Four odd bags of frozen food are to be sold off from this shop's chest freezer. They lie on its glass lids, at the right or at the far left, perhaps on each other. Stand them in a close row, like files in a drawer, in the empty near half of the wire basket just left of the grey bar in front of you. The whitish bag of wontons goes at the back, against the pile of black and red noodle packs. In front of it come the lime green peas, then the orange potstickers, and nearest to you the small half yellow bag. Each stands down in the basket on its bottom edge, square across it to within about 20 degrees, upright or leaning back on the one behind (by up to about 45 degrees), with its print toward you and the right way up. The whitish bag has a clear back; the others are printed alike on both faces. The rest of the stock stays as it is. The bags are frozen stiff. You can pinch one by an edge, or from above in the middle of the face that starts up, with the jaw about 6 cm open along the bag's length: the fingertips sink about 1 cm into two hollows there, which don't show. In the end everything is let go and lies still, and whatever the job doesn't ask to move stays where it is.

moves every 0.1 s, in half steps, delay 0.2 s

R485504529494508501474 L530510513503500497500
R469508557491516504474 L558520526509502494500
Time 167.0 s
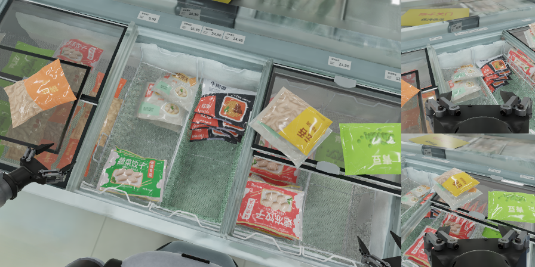C570 R612746266489558581599499514090e572715132 L400745325550558564579500438090e365714188

R440510588487516507482e578402521 L598528535512506489500e484502525
R434520599482522509500e613350546 L612534544513506486500e474498537
R426528606477524508500e641370590 L623544539511508487500
R421528611475526508500e657426638 L624542543513506484500
R415528619475528508500e663468686 L625538545513506484500
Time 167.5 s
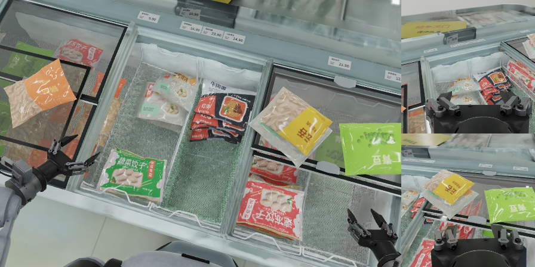C570 R605747284501565576600505495065e587702140 L418751335555547569578501438090e362716195

R412528626475530508500e658494732 L622540543513508486500
R409530628475534508500e638504772 L620540544513508486500
R409528630475536506500e603504800 L617544545511506487500
R411526630477536506500e557500803 L617542545511506487500
R419518626483532504500e508492773 L616542543511506487500
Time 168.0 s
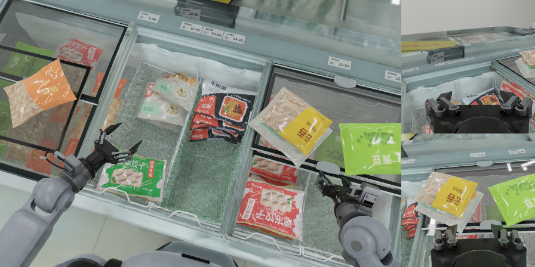C570 R590752311514576564594509468065e616694181 L448761348562530572576500435090e357725216

R436516615486530502500 L603524532497512495500e512540604
R447516608486532502500 L590506520483518498500e512524594
R455514592488528503500 L568466507467524506500
R466510579492522502500e444472611 L551454491450530515500
R486504543496512501500e467468556 L545422491451532519500
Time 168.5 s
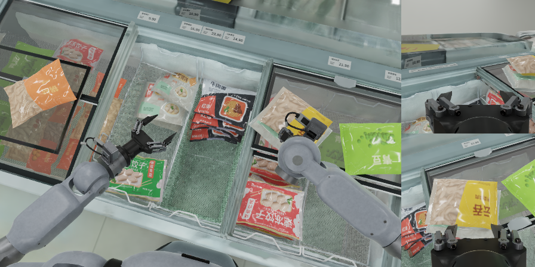C570 R571757340527585545581506441065e617693242 L473767355571531563568491428090e358733244

R503498514 L539426492447530520500e500350663
R506500500 L534412510453522512500e502254661
L506466499458516521500e509250624
Re498482500 L490454501440518532500e558150632
Re498478500 L470460512448510530500e558178599
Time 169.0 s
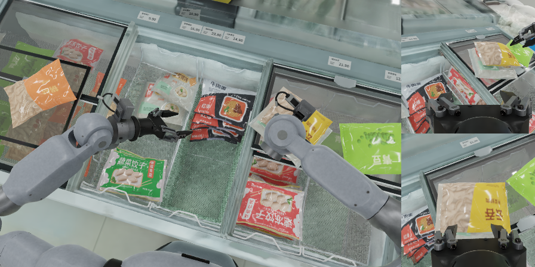C570 R568758347529586541576505435065e610689254 L489755350579555527550469419090e360717273

L451448525444508539500e606112593
L432436540440506548500e665062582
L405438563453496549500e648100547
L372438597471484549500e621144506
L352438624487472545500e588204471
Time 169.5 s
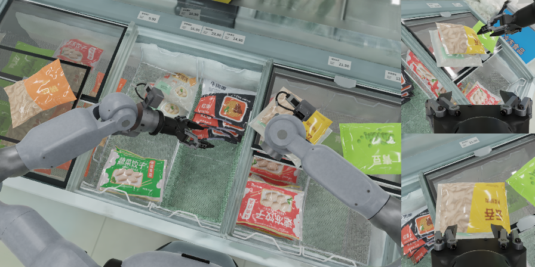C570 R568758347530586541576505435065e610687254 L506753335579560492531449420090e370693293

L357438629498468533500e556278451
L392448604505474521500e529364451
L449476550506488509500
L492500502
hold
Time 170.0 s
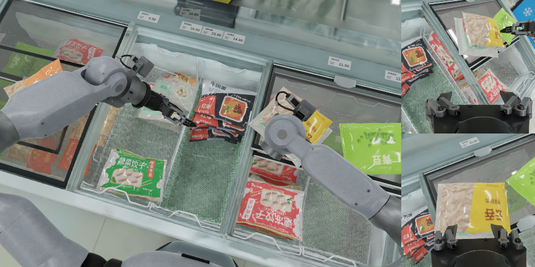C570 R568758347530586541576505435065e610687254 L490745349567574493548450428090e384653294

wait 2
R515512517
R529524534
R548538550
R557544560
R553546553
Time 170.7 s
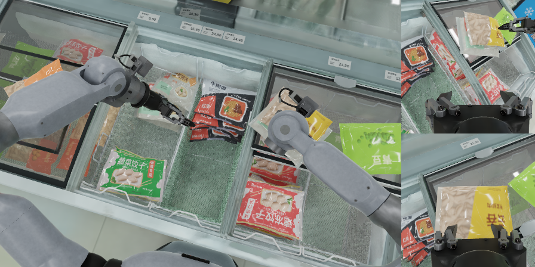C570 R571761353529586541576505436065e610688255 L489745349566574493549450429090e384653294

R544546542
R524544523
R513540509
R503530503
R502520501
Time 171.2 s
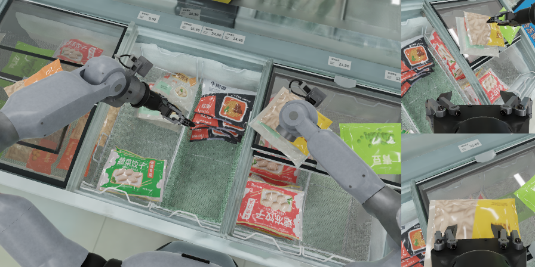C570 R581772363529586541576505435065e608692258 L489745349566574493549450429090e384653294

R502510500500502500460
R502504500500502500460
R502502500500500500460
R498502500500498500465
R498502500500498500466
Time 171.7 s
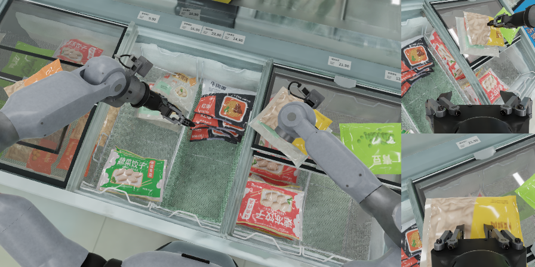C570 R581775363530586540575505434036e607694259 L489745349566574493549450429090e384653294

R498502500500500500466
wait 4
R500490502
R503482503
R517470518
R531458531
R553460553
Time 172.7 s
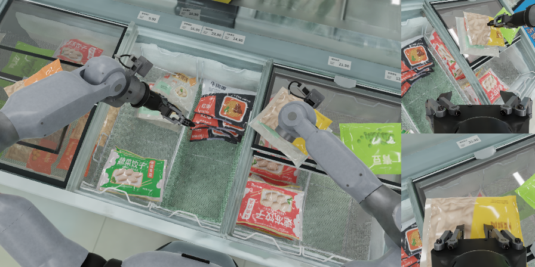C570 R581775364529587540576504435036e607693259 L489745349566574493549450429090e384653294

R564474566502506500490
R578490573500510498490e474516536
R581498576500510500490e467522541
R583506574500512500490
R587506573502512500490
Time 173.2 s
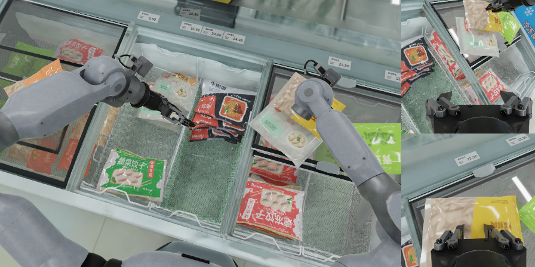C570 R595772378530587538575503434036e602694265 L489745349566574493549450429090e384653294

R574518564502510500490
R568534549500508498490
R552546534
R543550524
R532544512
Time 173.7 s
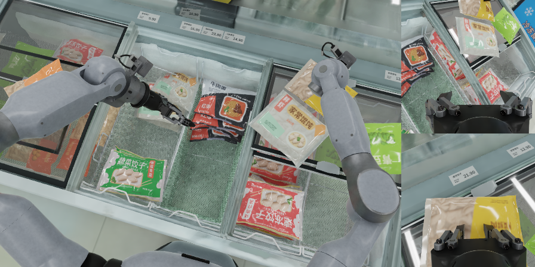C570 R610779394531588537571504430036e590699277 L489745349566574493549450429090e384653294

R522534507
R516518504
R511510501
R508502500
R508502498e499490502
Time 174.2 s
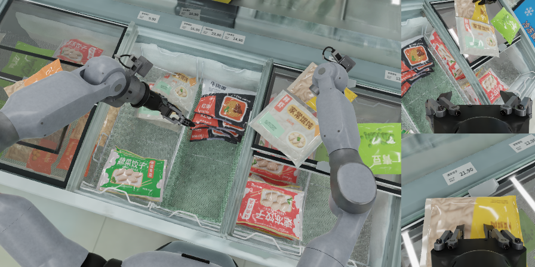C570 R614789397532587536571504429036e583705281 L489745349566574493549450429090e384653294

R506502499e499490502
R508502498
R505502497
R505502497
R505502497
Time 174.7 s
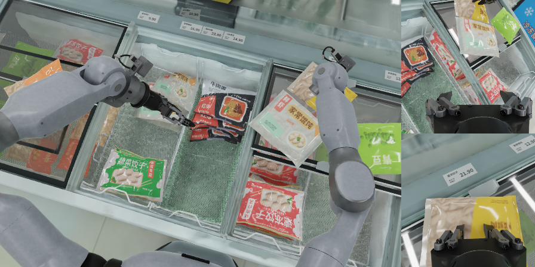C570 R614789397532587537571504429036e583704282 L489745349566574493549450429090e384653294

R505502497
R505502497
R505502497
R505502497
R505502497
R505502497
R505502497500502500522
R505502497500502500522
R505502497500502500519
R502498500500500500506
R502496500
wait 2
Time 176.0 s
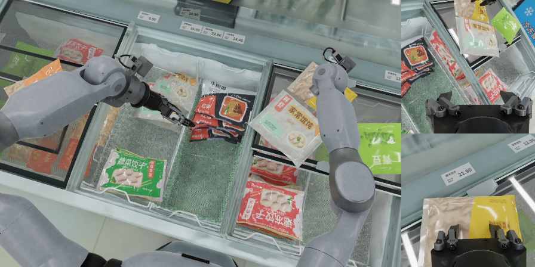C570 R615790397533587536570504429056e583704282 L489745349566574493549450429090e384653294

R500494500
R500490500
R498470499
R494452493
R472432478499500502508
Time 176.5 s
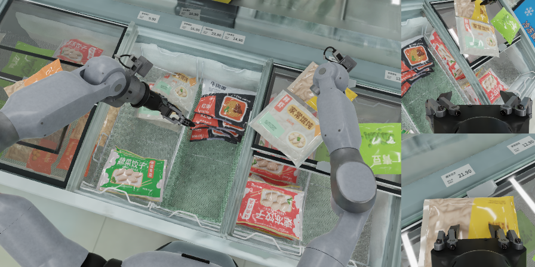C570 R615788396533587536570503429056e585702281 L489745349566574493549450429090e384653294

R449426461495500505508
R422420446494496510506
R411420434494496510500
R408426429494496510500
R403436426492494510500e538494462
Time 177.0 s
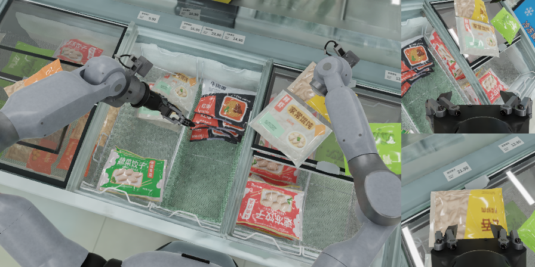C570 R606771385530590531568502427064e595693273 L489745349566574493549450429090e384653294

R406472423492496510500e532516465
R399508420495498512500
R402540414492496510500
R402552414492496508500
R417550424492496508500
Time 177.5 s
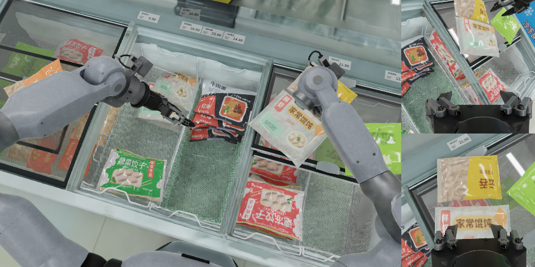C570 R583764365522594525569504427064e603692264 L489745349566574493549450429090e384653294

R430542435494496508500
R466522465
R489508488
hold
hold
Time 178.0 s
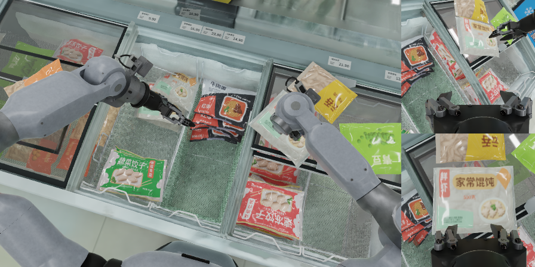C570 R567773350516597521570504428064e606696260 L489745349566574493549450429090e384653294

R514514513
R525530525
R540548537498500499500
R546558544
R542558537
R534554528
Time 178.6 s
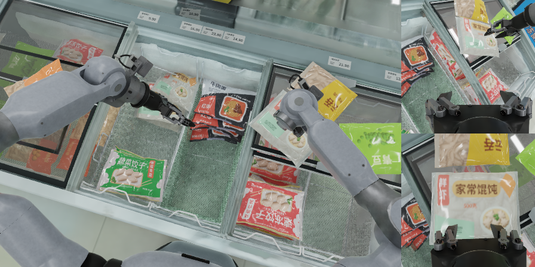C570 R572780356516597521570504429064e605698262 L489745349566574493549450429090e384653294

R519544516
R510538506
R502528501
R500520500
R500510502498500500460
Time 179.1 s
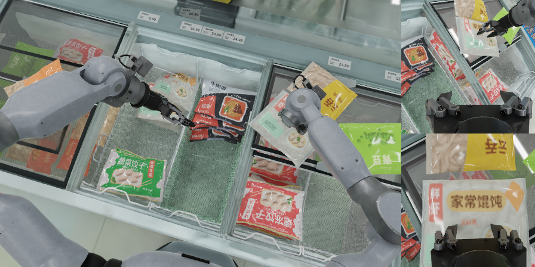C570 R578791361516597520570503428064e602703265 L489745349566574493549450429090e384653294

R500504502498500500460
R500500500500500500460
R498500500500500500466
R498500500500500500466
R498500500500500500466
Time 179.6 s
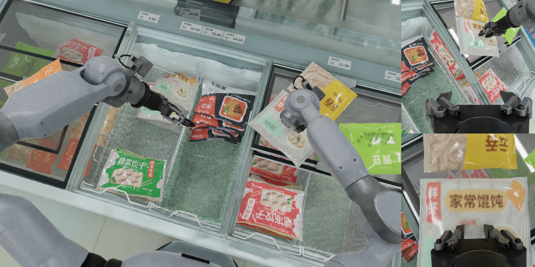C570 R578793361516597519570503428036e602704265 L489745349566574493549450429090e384653294

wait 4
R496486499
R491472498
R481450497505494503490
R475432498509488504490
R459436492516468506490
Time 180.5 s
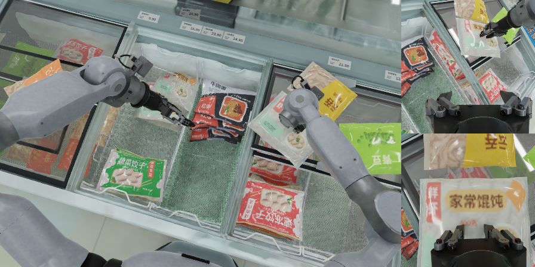C570 R577791360516597519570502429036e603703264 L489745349566574493549450429090e384653294

R441448486522452507490
R434460476527444508490
R428464475529440509490
R427468473533440506490
R427470473536440503490e532478432
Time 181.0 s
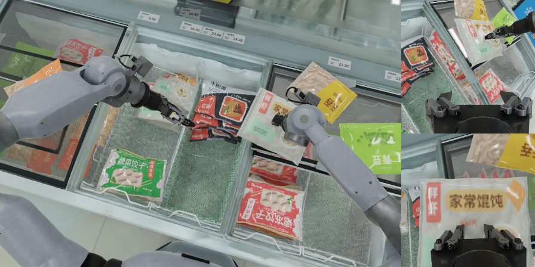C570 R564779357499592538591517461036e611699252 L489745349566574493549450429090e384653294

R425476472537442501490e527472437
R432482470540446496490
R430494468544448495490
R428502467546450494490e512498460
R425508465546454493490e508494475
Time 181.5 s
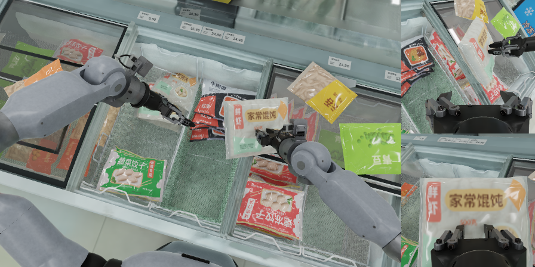C570 R545774351472574561596519521036e619698236 L489745349566574493549450429090e384653294

R430508468549456490490
R428510469551460491490
R432514468553464491490
R439510472546472493490e491502531
R453510479535478493490e489490544
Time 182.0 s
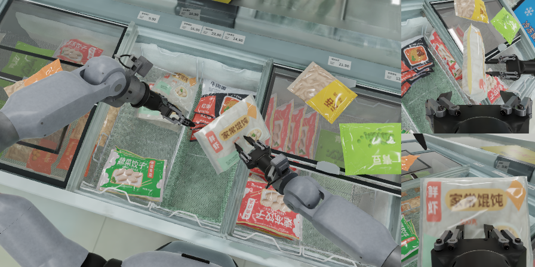C570 R526776344449545573579490561036e620701230 L489745349566574493549450429090e384653294

R480500493521488495490
R499498502506498499490
R502490508
R499490504
R501490504
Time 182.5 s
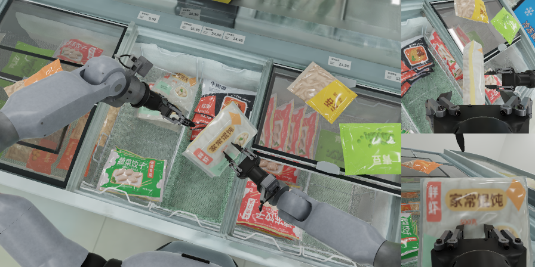C570 R518778340441533574570474567036e619701236 L489745349566574493549450429090e384653294

R501490504
R501490504
R501492504
R499494502
R499496502
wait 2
